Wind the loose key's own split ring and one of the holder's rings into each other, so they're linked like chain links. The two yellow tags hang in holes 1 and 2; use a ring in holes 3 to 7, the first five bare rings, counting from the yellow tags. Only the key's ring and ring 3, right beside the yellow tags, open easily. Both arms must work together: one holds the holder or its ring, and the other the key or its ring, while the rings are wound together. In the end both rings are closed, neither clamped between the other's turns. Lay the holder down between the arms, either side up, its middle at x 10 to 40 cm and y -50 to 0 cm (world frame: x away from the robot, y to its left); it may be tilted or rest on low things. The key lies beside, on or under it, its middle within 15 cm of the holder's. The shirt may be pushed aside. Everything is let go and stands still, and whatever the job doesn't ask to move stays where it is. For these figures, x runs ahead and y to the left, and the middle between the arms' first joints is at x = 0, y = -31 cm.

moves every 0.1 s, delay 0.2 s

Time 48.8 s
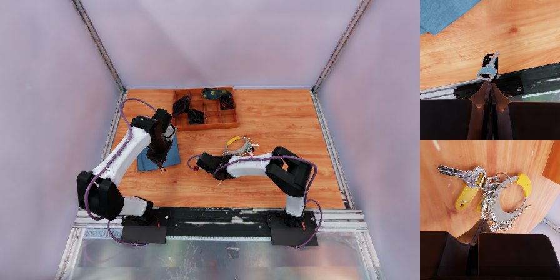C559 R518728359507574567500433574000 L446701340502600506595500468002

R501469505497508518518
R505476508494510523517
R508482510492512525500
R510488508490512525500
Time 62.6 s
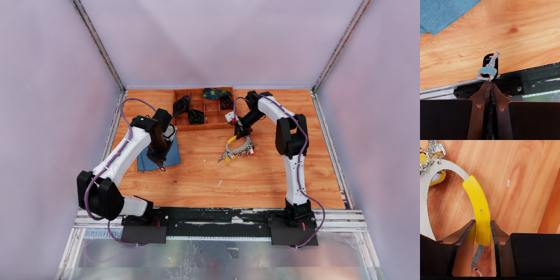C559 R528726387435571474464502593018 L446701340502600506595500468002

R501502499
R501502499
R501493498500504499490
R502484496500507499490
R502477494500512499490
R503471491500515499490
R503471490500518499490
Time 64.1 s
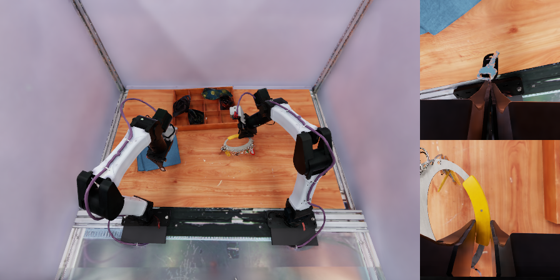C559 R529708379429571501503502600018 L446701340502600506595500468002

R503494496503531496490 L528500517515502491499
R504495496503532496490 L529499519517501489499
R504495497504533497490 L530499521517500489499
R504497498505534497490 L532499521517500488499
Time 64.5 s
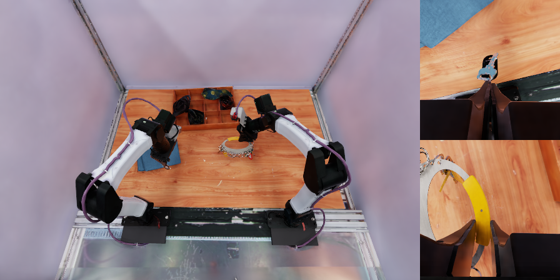C559 R529704373433572517527503596018 L451702343506599515594500465002

R504498497505535497490 L533497522518500487499
R504499498505535497490 L533497523518500487499
R504499500506535497490 L533496523519500487499
R505500500506536498490 L534494525519500487499
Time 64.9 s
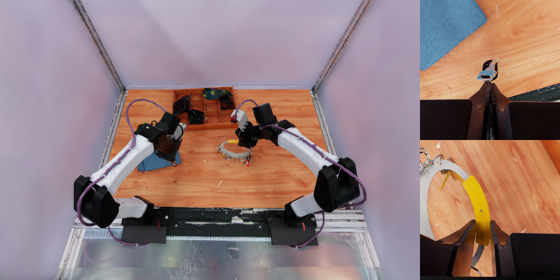C559 R529702366441574532550502587018 L459703346514595527593497462002

R505501500507536498490 L534494525520500487499
R505500500507536498490 L534492526520500486499
R505499501508535498490 L533491527520500486499
R505499502508535498490 L533489528521500486499
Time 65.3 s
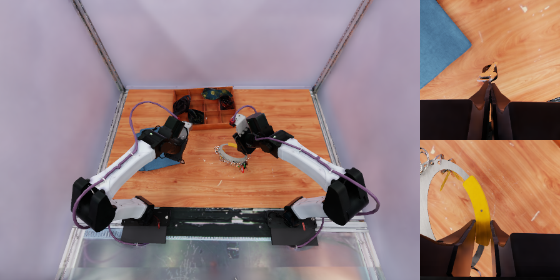C559 R528703360454576546570500571018 L467704350524589538591493459002

R507500501508534498490 L533488529521500486499
R508501500507533498490 L534488528522500486499
R510501498507532497490 L534486528522499486499
R510501498507531497490 L534484529522499485499
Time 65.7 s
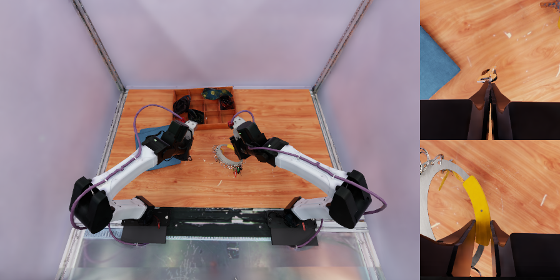C559 R526702356466575556585499553018 L474705354532581549589491456002

R510500499508529497490 L534483529522499485499
R509498503508527497490 L533483529522499485499
R508497507508524497490 L531484527520499486499
R506495510508521497490 L527486524517499488499
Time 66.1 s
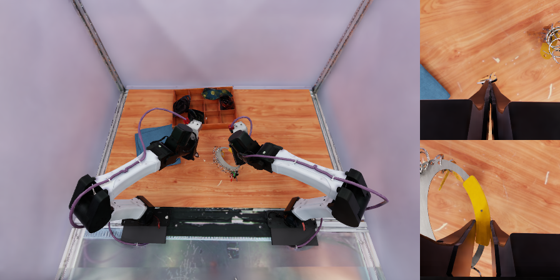C559 R526703350479576561594497535018 L482705359540570559588490453002

R505495513509516497490 L523486518513499490499
R504494514509512497490 L519485511510498492499
R504495515509509497490 L517486506508498494499
R504495515509507496490 L515489503506498495499
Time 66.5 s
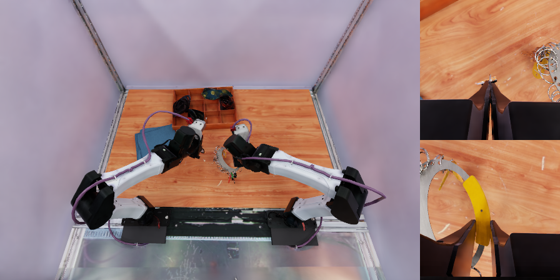C559 R527703349488577563597497523018 L488704363545560566586489451002

R503495515509506496490 L514490503505498496499
R502495515509506496490 L513491504504497496499
R502494514508506497490 L512490505504497496499
R502493513508505498490 L510489506504497495499
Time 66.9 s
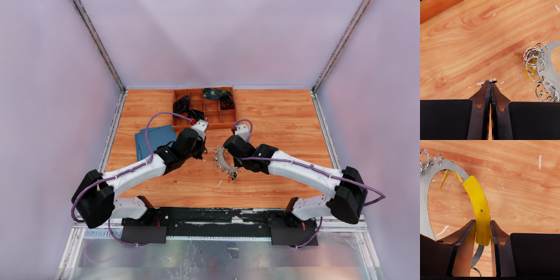C559 R527703349490576564598496520018 L491703362546558567586489450002

R502492511507504499490 L508487508505498495499
R502494508505503500490 L508486508505498495499
R501496505503502500490 L508486508505498495499
R500498502 L508486508505498495499
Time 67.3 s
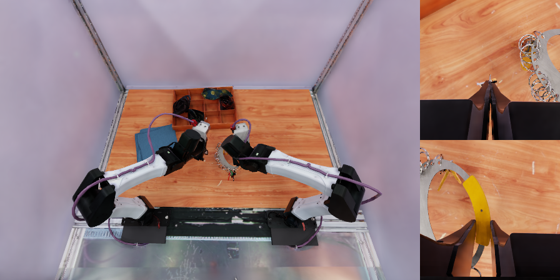C559 R527703351494573568598493517018 L492704361546559567586490450002

L507487508504499495499
L506489506503499496499
R500502499 L504492505502499497499
R500502498 L503494503
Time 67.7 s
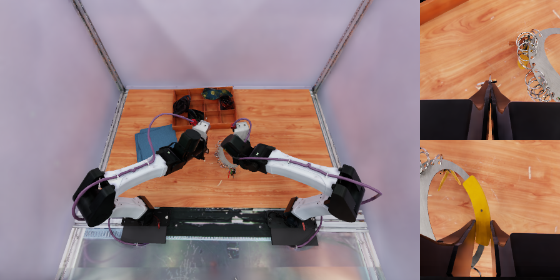C559 R528702353495571570599492515018 L493703362546556569586489451002

R500502498 L501497502
R500502499
R500502498
R500502498
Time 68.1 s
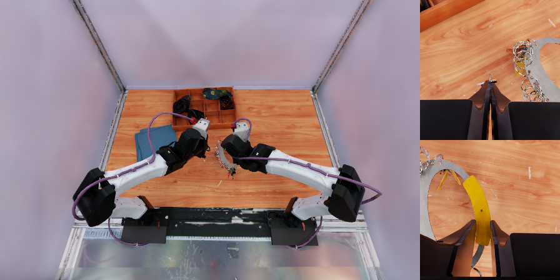C559 R528702353495571570599492515018 L494701363547553571587487452002

R500502499
R500502499
R500502499 L503501499500500501499
R500502499 L508501498501500500499
R500502499 L507501499
R500502499 L508500499
L507498501502499500499
L508497501503499500499
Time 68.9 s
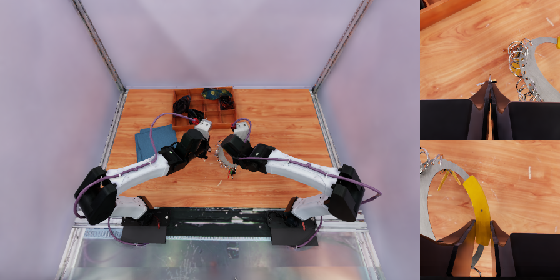C559 R528702353495571570599492515018 L496701363547554570586488451002

L510497500503499499499
L509498500503499499499
L508497501503498499499
L506497502
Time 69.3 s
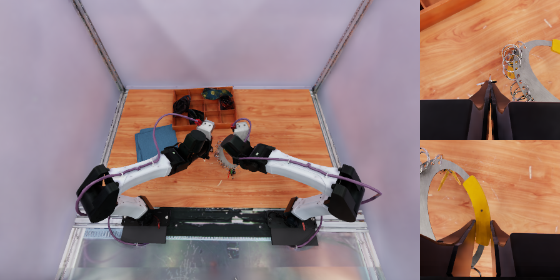C559 R527702353495571570599493515018 L498701362547553571586489451002

L503496502
L501497502
L500497502
L501498501
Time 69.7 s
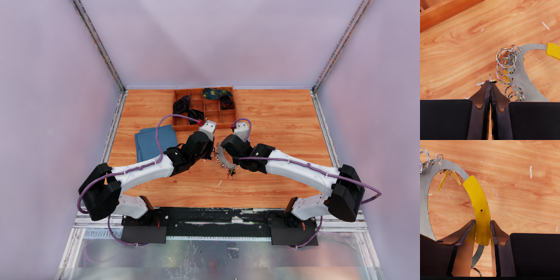C559 R527702352495572570599493515018 L500701362546552572587490452002

L501498501
hold
hold
hold
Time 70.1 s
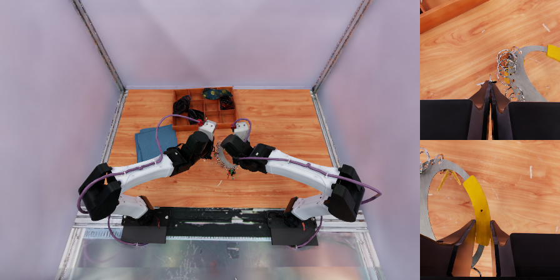C559 R527702352495572570599493515018 L500701363546551573587490452002

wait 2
L490502510
L479503521
L480503520
L481508518494499504499
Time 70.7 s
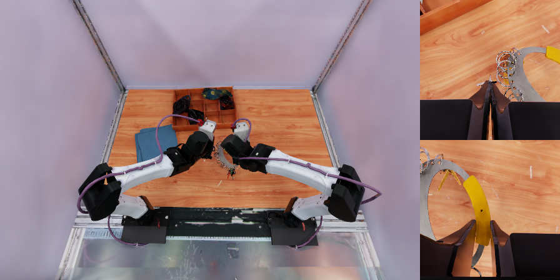C559 R527702352495572570599493515018 L499700364546550573587489453002

L489513510489499507499
L491516509483497509499
L486520510480494511499
L480525508477492511499
